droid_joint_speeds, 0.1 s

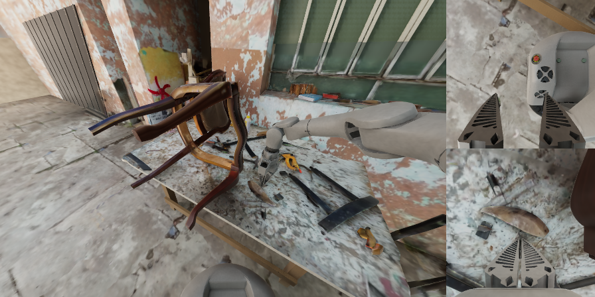R joints 39 -30 -122 -59 3 26 58, 585 -211 25, 1 1 -100, 59 81 1, 3. L joints 111 8 -11 -115 -4 49 -11, -2 331 -242, 9 0 -100, 0 -100 0, 119. Base. Camera 53 25 653, 81 0 -58, -1 -100 0

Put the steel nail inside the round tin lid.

[0.14, -0.14, 0.10, -0.03, 0.09, -0.04, -0.02, 1.00, 0.00, 0.00, 0.00, 0.00, 0.00, 0.00, 0.00, 0.01, 0.000, 0.000, 0.00]
